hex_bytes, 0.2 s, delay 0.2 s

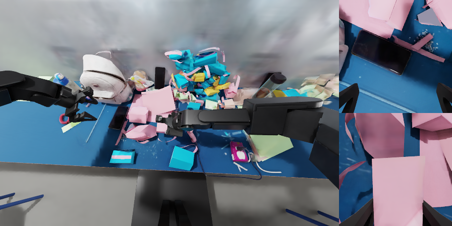R -7 512 209, -49 86 16, 11 -12 99, 50. L -349 425 258, 40 91 12, 29 0 -96, 90. Base. Camera 602, 0 87 50, 100 0 0

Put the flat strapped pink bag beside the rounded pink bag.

7B77D586E80C7EC80785F80080080080080080014F800800800
